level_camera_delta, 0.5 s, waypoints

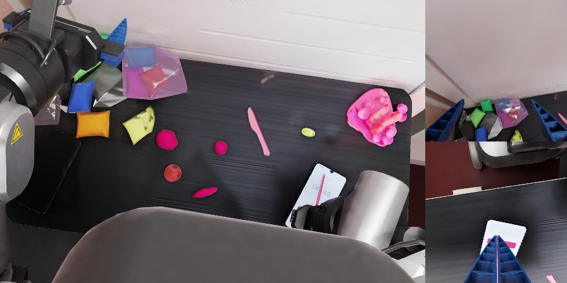R 191 910 32, -4 100 1, -96 -4 26, 1. L -182 651 327, 24 60 76, 95 0 -30, 101. Camera 941, 0 98 21, 100 0 0

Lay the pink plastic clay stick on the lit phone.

R499509499500500500499
